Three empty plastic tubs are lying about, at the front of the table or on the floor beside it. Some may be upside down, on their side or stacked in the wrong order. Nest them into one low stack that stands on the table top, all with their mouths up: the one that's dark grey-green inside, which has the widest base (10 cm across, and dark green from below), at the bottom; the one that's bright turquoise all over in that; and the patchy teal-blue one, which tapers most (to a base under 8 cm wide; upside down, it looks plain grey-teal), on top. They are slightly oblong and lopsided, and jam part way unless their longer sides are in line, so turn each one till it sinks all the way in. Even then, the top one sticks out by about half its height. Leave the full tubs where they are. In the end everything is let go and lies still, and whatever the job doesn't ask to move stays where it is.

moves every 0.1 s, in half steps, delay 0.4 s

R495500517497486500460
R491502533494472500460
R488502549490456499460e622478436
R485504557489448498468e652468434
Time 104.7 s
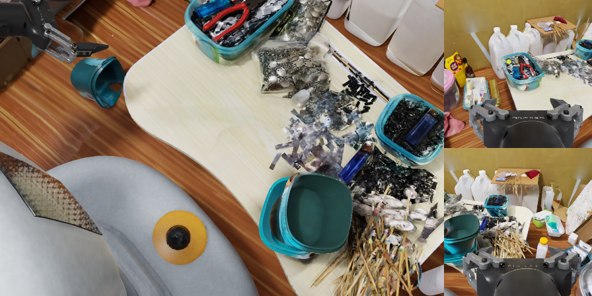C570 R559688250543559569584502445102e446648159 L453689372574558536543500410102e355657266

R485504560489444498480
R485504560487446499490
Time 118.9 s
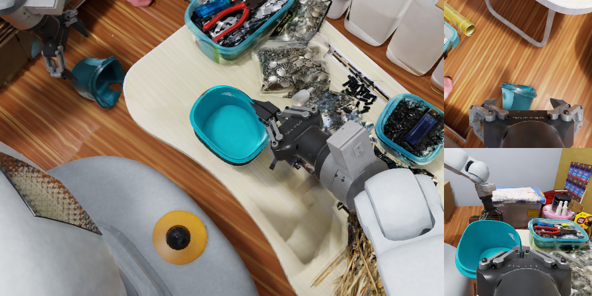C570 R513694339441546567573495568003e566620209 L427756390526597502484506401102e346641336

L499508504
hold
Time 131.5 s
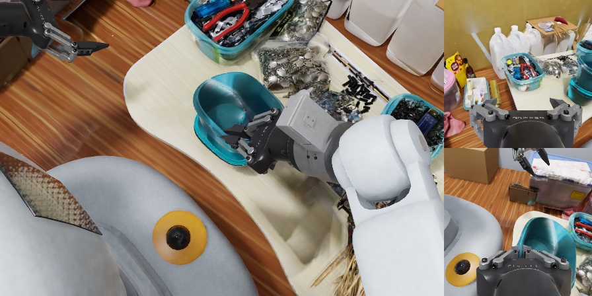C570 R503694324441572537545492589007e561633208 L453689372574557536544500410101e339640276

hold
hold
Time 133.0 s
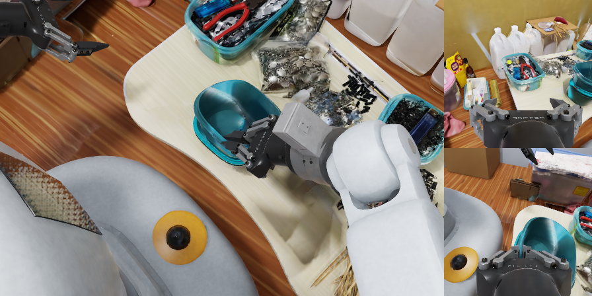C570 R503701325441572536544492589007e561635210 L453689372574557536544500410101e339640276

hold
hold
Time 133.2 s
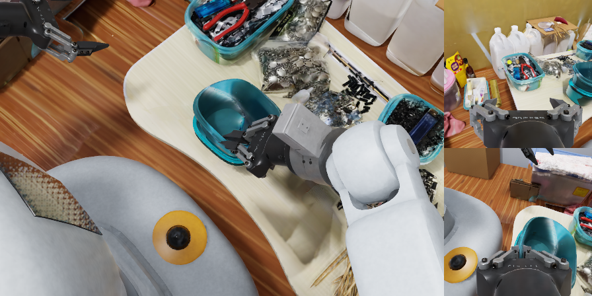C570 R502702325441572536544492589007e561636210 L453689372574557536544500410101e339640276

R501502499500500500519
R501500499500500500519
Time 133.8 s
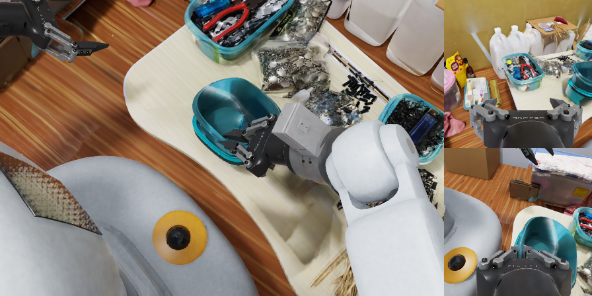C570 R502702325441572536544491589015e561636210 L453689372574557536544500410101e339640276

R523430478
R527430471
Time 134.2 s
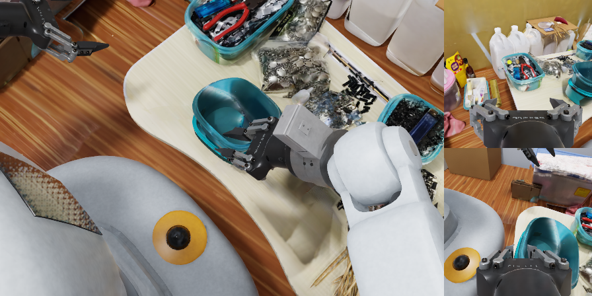C570 R503697323440572535544493590025e561633207 L453689372574557536544500410101e339640276

R563464441e486476430
R555468450e484482441
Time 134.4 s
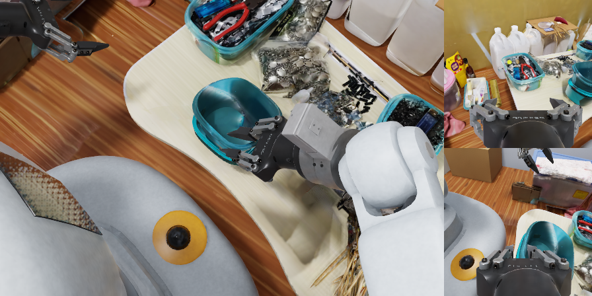C570 R505692320440572535544493590025e562631204 L453689372574557536544500410101e339640276

R537476463
R529484472
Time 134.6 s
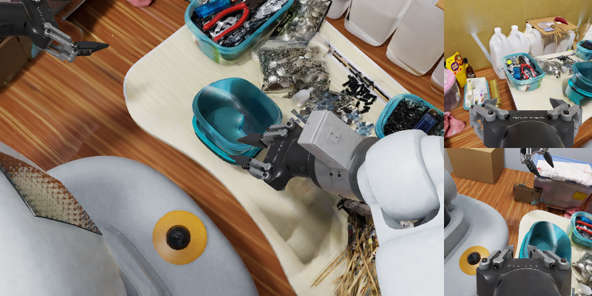C570 R509687314440572535544492590025e562627199 L453689372574557536544500410101e339640276

R512490487
R506494497
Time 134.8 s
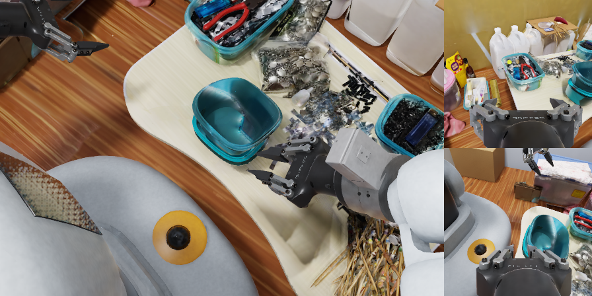C570 R515684308440572535544492590025e560624192 L453689372574557536544500410101e339640276

R500496500
R500496500
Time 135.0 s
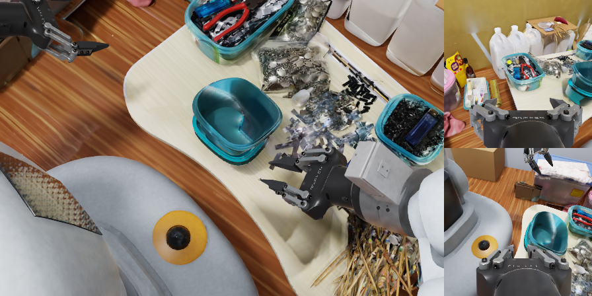C570 R519682305441572536544492589025e559623188 L453689372574557536544500410101e339640276

R500496500
R500496500
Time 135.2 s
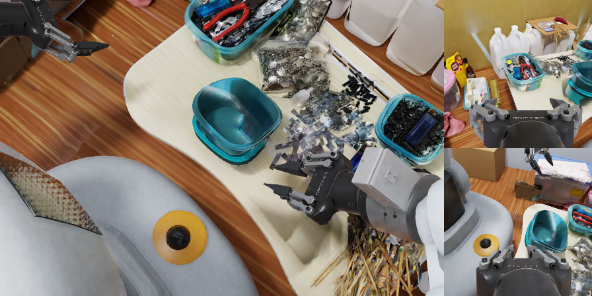C570 R520682304441572536544492589025e559622187 L453689372574557536544500410101e339640276

hold
hold
hold
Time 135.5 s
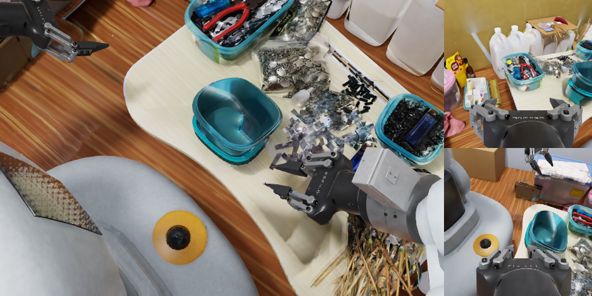C570 R520681304441572536544492589025e559622187 L453689372574557536544500410101e339640276

hold
hold
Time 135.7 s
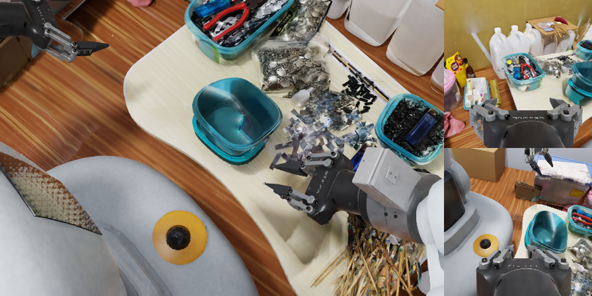C570 R520681304441572536544492589025e559622187 L453689372574557536544500410101e339640276

hold
hold
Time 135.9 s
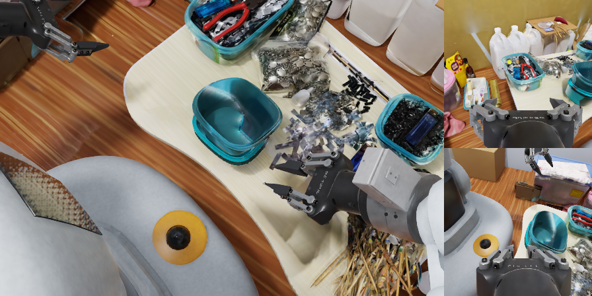C570 R520681304441572536544491589025e559622187 L453689372574557536544500410101e339640276

hold
hold
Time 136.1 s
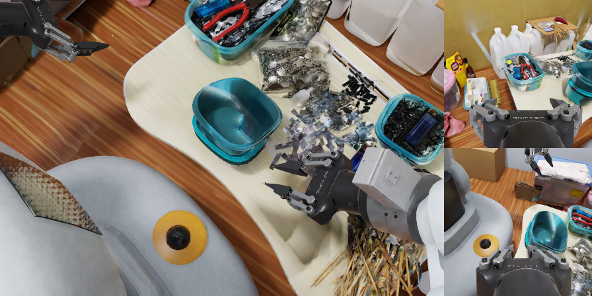C570 R520681304441572536544491589025e559622187 L453689372574557536544500410101e339640276

hold
hold
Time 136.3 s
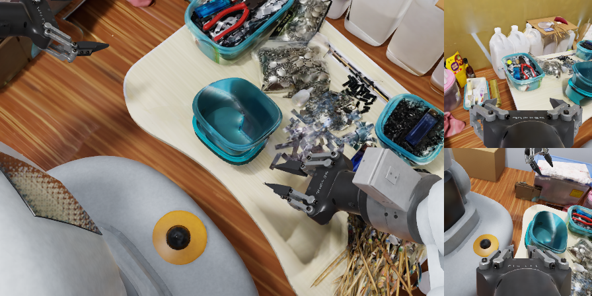C570 R520681304441572536544491589025e559622187 L453689372574557536544500410101e339640276

hold
hold
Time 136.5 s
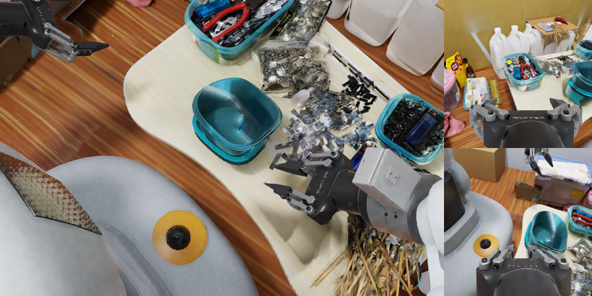C570 R520681304441572536544491589025e559622187 L453689372574557536544500410101e339640276

done
